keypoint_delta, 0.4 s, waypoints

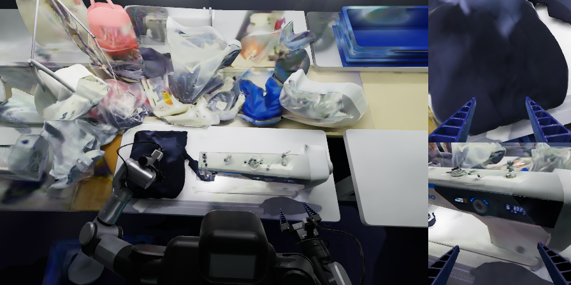R 324 1061 168, -24 29 93, 97 0 25, 103. L -309 1127 343, 0 95 32, 89 14 -43, 66. Camera 1283, -1 91 41, 100 2 0

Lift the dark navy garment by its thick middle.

L514520541459509456487511453
